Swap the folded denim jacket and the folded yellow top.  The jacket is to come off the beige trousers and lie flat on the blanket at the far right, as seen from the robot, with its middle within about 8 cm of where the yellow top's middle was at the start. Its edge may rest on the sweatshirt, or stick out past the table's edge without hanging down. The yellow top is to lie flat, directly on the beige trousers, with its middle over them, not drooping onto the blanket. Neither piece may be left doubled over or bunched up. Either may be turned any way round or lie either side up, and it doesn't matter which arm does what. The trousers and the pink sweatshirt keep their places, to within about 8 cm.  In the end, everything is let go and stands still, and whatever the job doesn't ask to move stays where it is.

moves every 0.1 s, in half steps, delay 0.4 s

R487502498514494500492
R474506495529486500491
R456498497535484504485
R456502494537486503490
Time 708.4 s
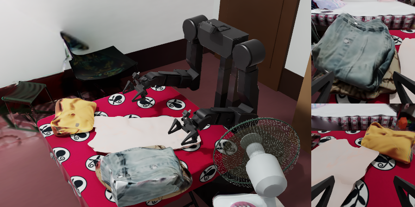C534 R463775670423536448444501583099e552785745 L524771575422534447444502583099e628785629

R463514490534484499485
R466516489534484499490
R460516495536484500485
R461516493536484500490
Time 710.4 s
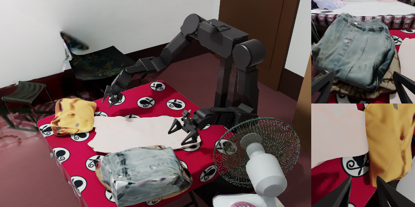C534 R431786667442581488419443508041e496758741 L524771575422534447444502583099e628785629

R486514503514496497500
R489516502513496499500
R493512500507498500500
R500510500
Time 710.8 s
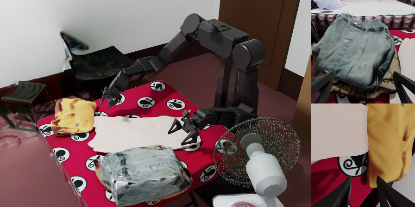C534 R429788668442581493419442500041e493756739 L524771575422534447444502583099e628785629

R503508499
R503508499
R502508497
R504508498
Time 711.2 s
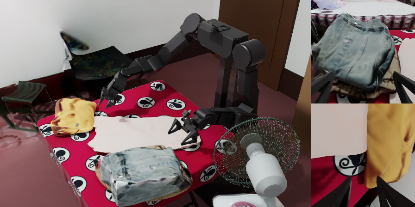C534 R427789668442581497419442496041e492754738 L524771575422534447444502583099e628785629

R501506498
hold
hold
hold
hold
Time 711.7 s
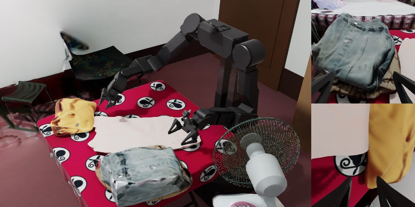C534 R427790668442582497418442495041e492754738 L524771575422534447444502583099e628785629

hold
R483516503
R467534507
R458546515
R463546516
R477532513
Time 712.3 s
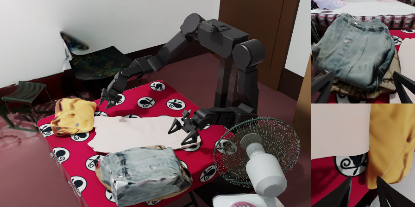C534 R427791667442582495419442494041e491754737 L524771575422534447444502583099e628785629

R480524508
R478522500
R479520498
R484516499
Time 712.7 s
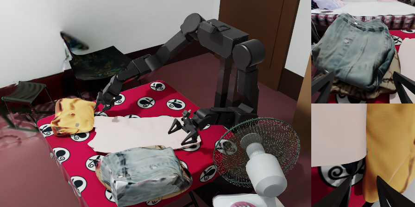C534 R419798670443582497418443495041e489751736 L524771575422534447444502583099e628785629

R487514498
R487512501
R494512501
R498516503502500497460
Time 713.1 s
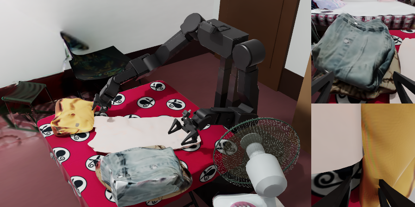C534 R415801670442582497419442495041e487749734 L524771575422534447444502583099e628785629

R498520503502500497460
R502524504504500498475
R502520501501500498492
R504520501501500498492
